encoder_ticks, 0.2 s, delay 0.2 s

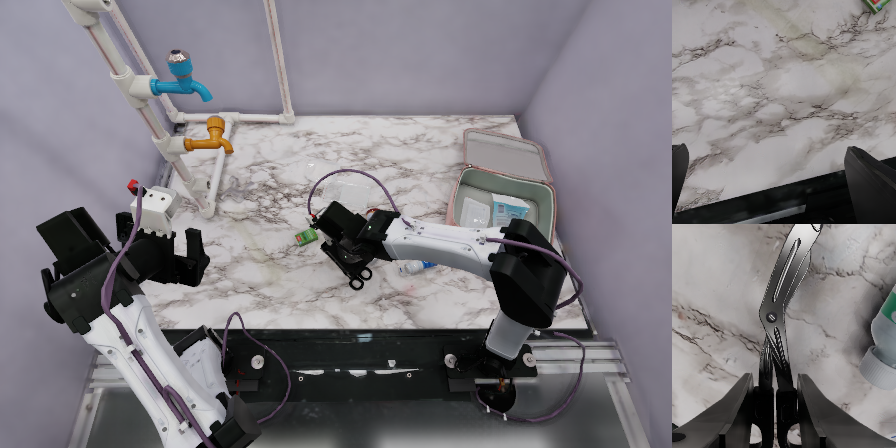R joints 57 103 71 -36 5 10, 210 9 68, 26 27 -93, 72 -69 1, 26. L joints 38 43 66 -77 39 41, 161 326 263, 74 -20 -64, -26 -97 1, 89. Camera -110 44 852, 49 -1 -87, -1 -100 0
2694,3222,2858,1635,2110,2156,26,2486,2540,2804,1171,2491,2510,89

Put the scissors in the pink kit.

2695,3198,2877,1621,2109,2164,0,2486,2540,2804,1171,2491,2510,89
